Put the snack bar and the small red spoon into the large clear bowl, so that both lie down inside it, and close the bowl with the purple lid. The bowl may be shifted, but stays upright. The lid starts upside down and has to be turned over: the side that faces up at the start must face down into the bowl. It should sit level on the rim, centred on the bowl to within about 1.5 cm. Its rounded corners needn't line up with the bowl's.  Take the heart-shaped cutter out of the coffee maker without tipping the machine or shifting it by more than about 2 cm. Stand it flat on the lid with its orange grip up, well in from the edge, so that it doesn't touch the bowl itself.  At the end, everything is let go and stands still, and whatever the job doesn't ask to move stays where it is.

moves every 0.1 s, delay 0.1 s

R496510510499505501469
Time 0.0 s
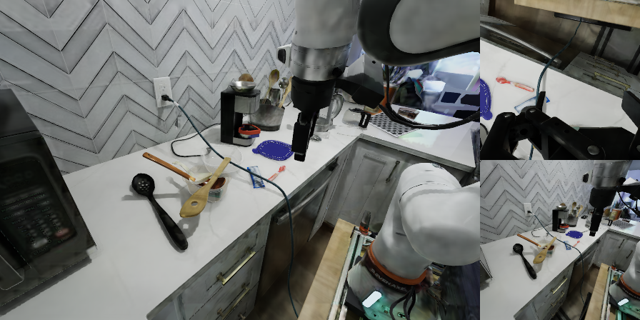C532 R538557355516597520459525412088e639506301

R492520521499510503469
R489529531498515504471
R491525526498513503481
R491526527497514503490
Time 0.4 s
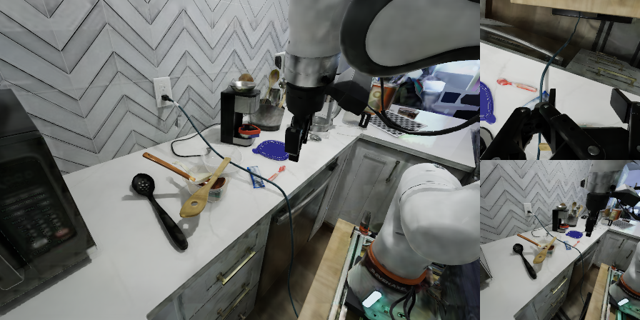C532 R536562360515597519452524416063e637505301

R489527527498515504500
R487529531498517505500
R490523523498514503500
R490525524497514503500
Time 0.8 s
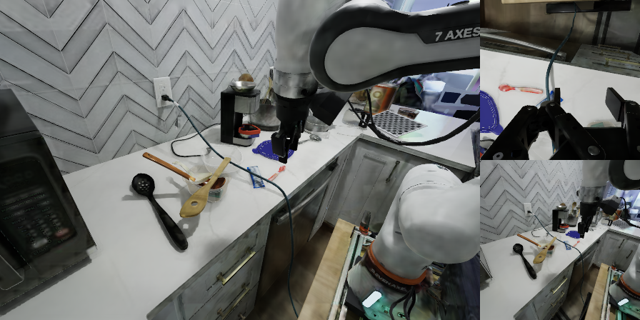C532 R533570369514598516440521423057e631501302

R488526526497515504500
R486530530497517505500
R490524523497514504500
R489525523496514504500
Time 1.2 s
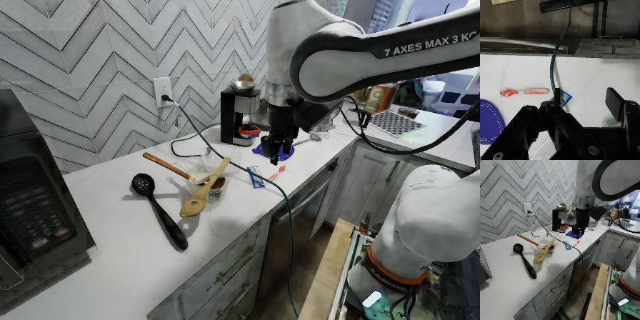C532 R531578377513598513430518431057e624498305

R487526525496515505500
R486529529496517506500
R489524523497514504500
R489526524497515504500
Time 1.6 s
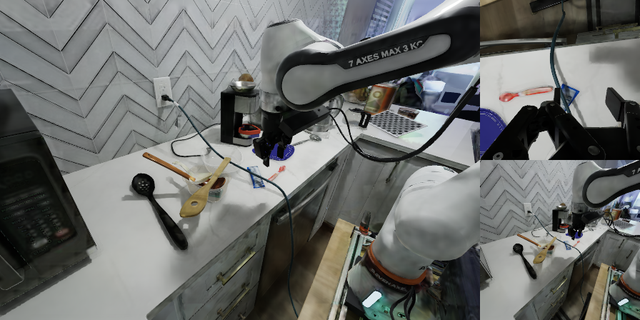C532 R528585385511599509420514441057e617495309

R487527525497516504500
R485529529497518505500
R488523523497514504500
R487524525496514504500
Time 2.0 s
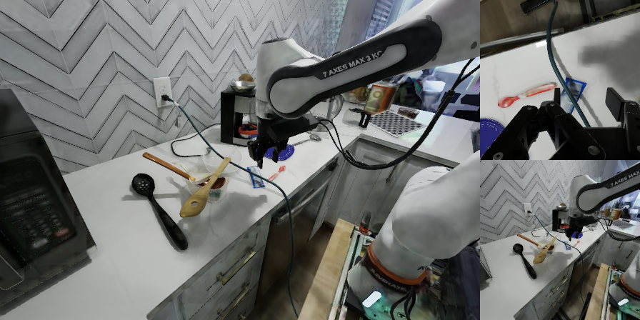C532 R526594393509599507412511453057e610493315

R485524527496515505500
R483525530496517505500
R485520526497514504500
R486519524497513503500
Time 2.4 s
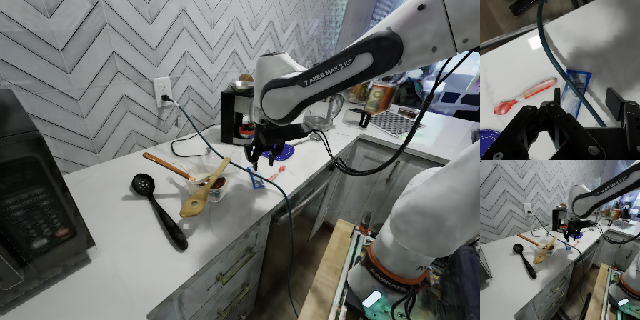C532 R523602400505600504407506465057e604492322

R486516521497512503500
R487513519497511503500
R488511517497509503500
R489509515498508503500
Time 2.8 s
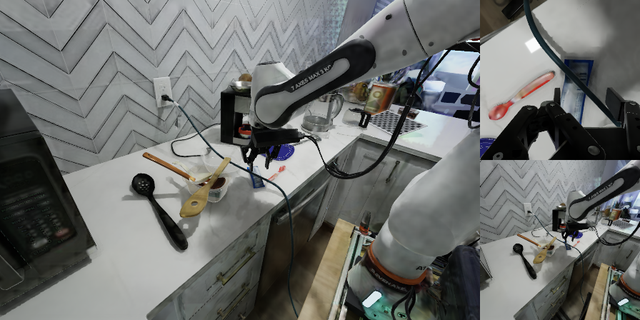C532 R521607406504600502403504475057e598491328

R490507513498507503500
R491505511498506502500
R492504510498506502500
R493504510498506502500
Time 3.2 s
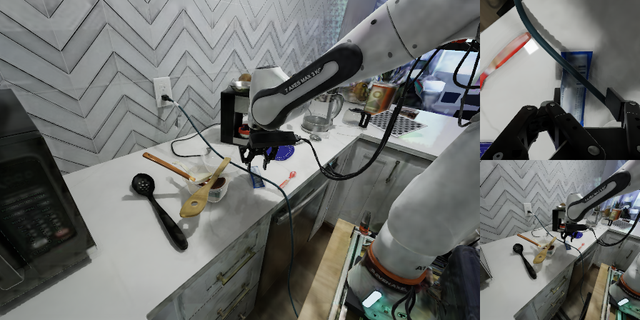C532 R520610409502600501402503479057e595492332

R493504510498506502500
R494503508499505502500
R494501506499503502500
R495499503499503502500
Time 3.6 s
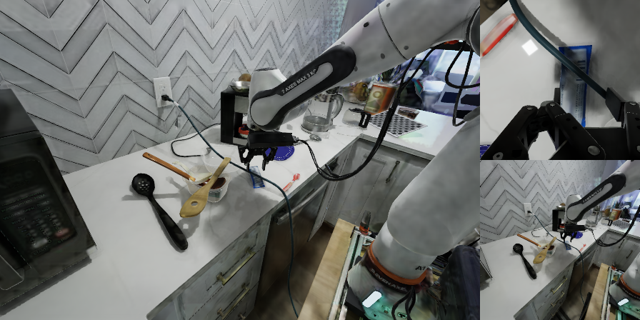C532 R519612411502600501402502483057e594492334

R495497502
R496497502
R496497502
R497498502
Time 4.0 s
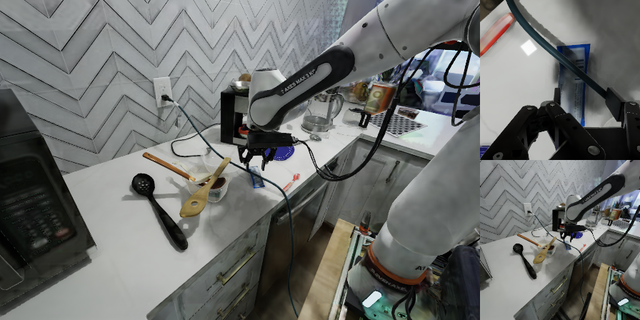C532 R519612412501600501401501484057e593492335

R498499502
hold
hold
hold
